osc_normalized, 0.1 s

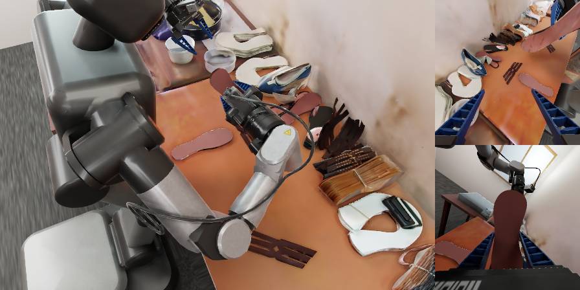R 332 7 311, -8 99 -15, 79 15 60, 55. L 353 270 301, 43 -63 -65, -82 -57 1, 100. Camera 10 -591 958, 25 54 -80, 91 -42 0

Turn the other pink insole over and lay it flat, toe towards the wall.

[-0.090, 0.004, -0.166, -0.163, -0.050, 0.080, 0.34, 0.000, 0.000, 0.000, 0.000, 0.000, 0.000, -1.00]
